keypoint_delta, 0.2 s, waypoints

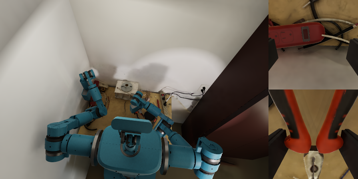R 59 1196 576, 0 100 0, -86 0 -51, 54. L -362 1099 668, 0 100 5, -14 5 -99, 72. Camera 1260, 2 82 57, 100 -3 0

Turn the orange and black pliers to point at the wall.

R490500490470500471533501529 L500500500500500500500500500
